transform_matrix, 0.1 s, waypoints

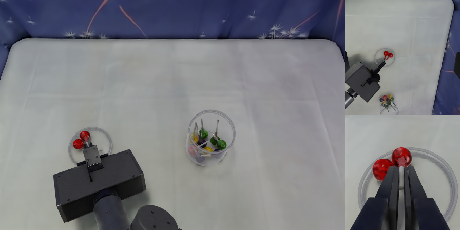R 473 192 46, 76 39 -51, 37 -92 -15, 3. L 456 384 415, 28 -2 -96, 96 0 28, 80. Camera 279 29 601, 45 -4 -89, -3 -100 3
right matrix: 0.531 0.371 0.761 0.473 0.075 -0.916 0.394 0.192 0.844 -0.152 -0.515 0.046; gripper: 0.003
left matrix: 0.001 0.960 0.281 0.456 1.000 0.004 -0.018 0.384 -0.018 0.281 -0.960 0.415; gripper: 0.080

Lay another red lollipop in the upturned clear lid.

right matrix: 0.540 0.367 0.758 0.468 0.080 -0.918 0.387 0.190 0.838 -0.148 -0.525 0.038; gripper: 0.017
left matrix: 0.001 0.960 0.280 0.454 1.000 0.004 -0.017 0.385 -0.017 0.280 -0.960 0.414
